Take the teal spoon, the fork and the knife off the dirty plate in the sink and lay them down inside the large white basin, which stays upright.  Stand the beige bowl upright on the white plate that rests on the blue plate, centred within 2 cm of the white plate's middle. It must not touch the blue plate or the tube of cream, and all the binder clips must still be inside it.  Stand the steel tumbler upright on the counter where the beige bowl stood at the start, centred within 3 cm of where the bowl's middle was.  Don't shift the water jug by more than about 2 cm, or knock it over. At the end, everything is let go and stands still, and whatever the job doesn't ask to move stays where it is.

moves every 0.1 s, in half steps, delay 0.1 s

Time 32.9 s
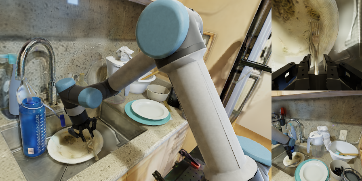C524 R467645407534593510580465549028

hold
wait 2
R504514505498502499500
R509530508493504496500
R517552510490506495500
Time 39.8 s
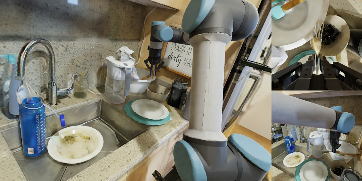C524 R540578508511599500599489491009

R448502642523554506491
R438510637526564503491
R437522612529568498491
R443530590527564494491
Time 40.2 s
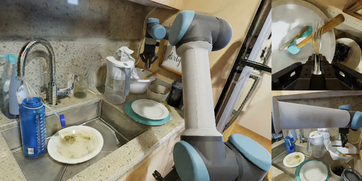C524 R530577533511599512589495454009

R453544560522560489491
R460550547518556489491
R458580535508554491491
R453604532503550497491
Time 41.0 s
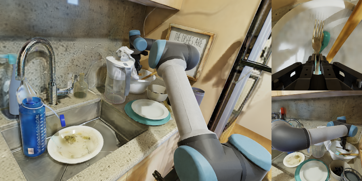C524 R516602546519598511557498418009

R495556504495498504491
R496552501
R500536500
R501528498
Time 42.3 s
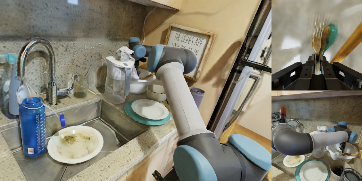C524 R515610546517598509558497419009

hold
R500498500500500500519
R500498500500500500519
R500498500500500500519
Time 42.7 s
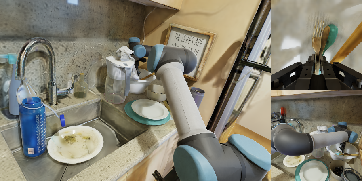C524 R515610546517598509558497419018

R500498500500500500510
R501478496
R503458489500502500500
R508428464502512499500
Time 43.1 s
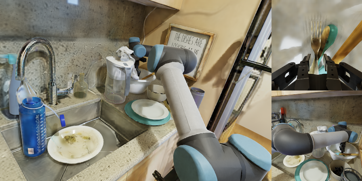C524 R516608545518598509558497419028

R512410442504520499500
R528398411503536503500
R539398393502544508500
R565416379504552520500
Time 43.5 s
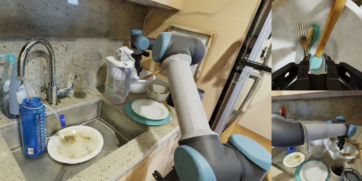C524 R520593532518598506541498409028

R579432379505554526500
R593464377512554526500
R591482376516554520500
R590508374525550514500
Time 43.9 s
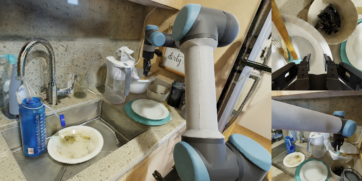C524 R535587510506600507509507401028

R587518379528548509500
R575532399526538505500
R564538421523532502500
R540540457515518502500
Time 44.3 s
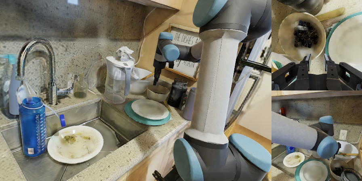C524 R548593491505598521483522404028

R525538480508510500500
R510522497
R505510496
hold
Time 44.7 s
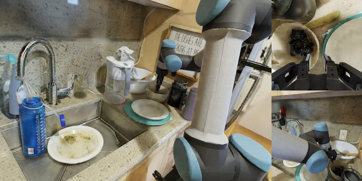C524 R551597489506597525479525405028

hold
R504518501
R507536502
R509554508
R507558510
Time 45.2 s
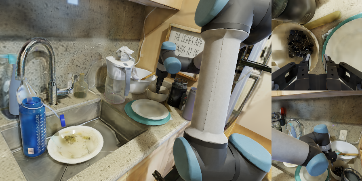C524 R552602489506597525479525406028

R505550511
R502540508
R501522502
R500512500
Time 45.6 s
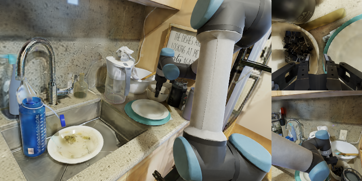C524 R553610491506597525479525406028

R501504498
hold
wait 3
R500500500500500500472
R500500500500500500472
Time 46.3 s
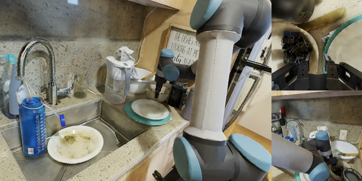C524 R553610491506597525479525406027

R500500500500500500473
R500500500500500500487
R500500500500500500494
R500500500500500500494
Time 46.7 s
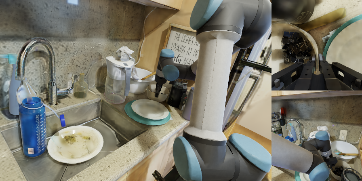C524 R553610491506597525479525406006

R500500500500500500494
R500498500
R494488493
R488476487
R485468484
R487466483
R491474490
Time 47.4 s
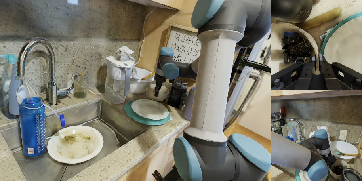C524 R551607488506597524479525405006

R494482495
R499490502
R499490502
R499490502
R499492502
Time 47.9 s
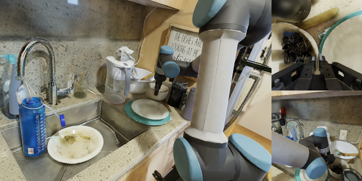C524 R551605487506597524479525405006

R499494502
R501496502
hold
hold
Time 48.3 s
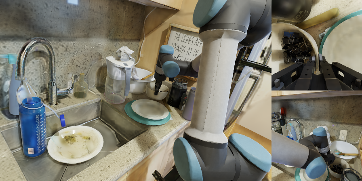C524 R551605487506597524479525405006

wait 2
R497490488498502499494
R491482478494502495494
R485472456490502495494
R482470445488502493494
R481470428488504495494
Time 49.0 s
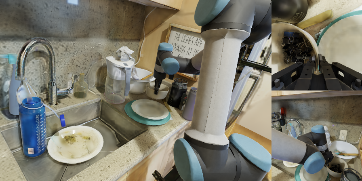C524 R549600481509598520479521405006

R479476421490506495494
R479486414495506497494
R479494412
R479504412501500502494
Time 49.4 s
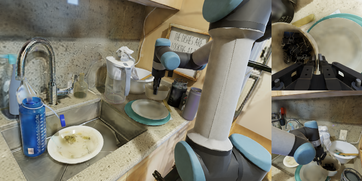C524 R545597467512598515476518405006

R475508414504498505494
R473518416506496507494
R473524416510496505494
R477532428509496504494
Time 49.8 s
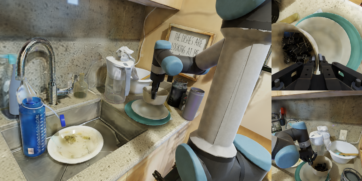C524 R541599452508598519477521405006

R481538435509496504494
R487538456507496502494
R490536467505496503494
R496528485
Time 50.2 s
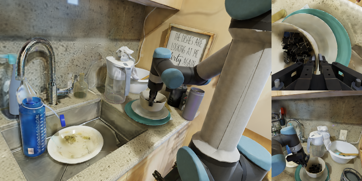C524 R538604444506597525479526406006

R499528488
R500520494
R498514494
R499508496
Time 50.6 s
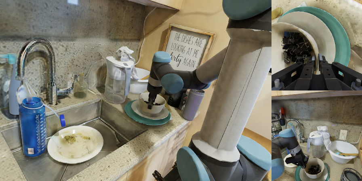C524 R537607443505596526479526406006

R499508496
R501508496
R501508496
R501506498
hold
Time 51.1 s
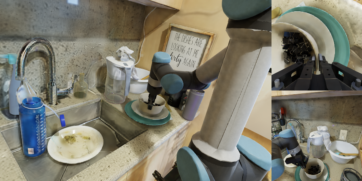C524 R537607442506597525479526406006

hold
hold
hold
R499502498500500500522
R499500498500500500522
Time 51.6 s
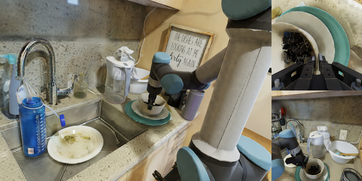C524 R537608442506597525479526406006

R500500500500500500522
R500500500500500500511
hold
hold
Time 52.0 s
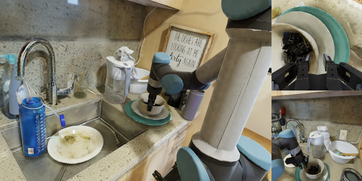C524 R537608442506597525479526406027

R501482496
R502464491499498498500
R513432486496490499500
R523414487491482498500
R554394491484470496500
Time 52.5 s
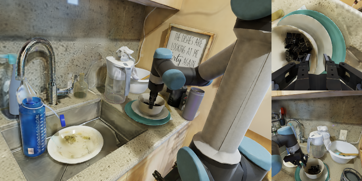C524 R540599440505597522484523404027

R574388495481464493500
R601394504481460491500
R612404511483462490500
R625422520485464490500
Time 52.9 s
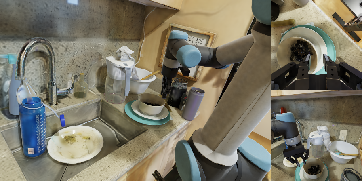C524 R555581440506599511508511401027

R628432523488468489500
R634444530492468488500
R637446533494470485500
R633454536494466481500
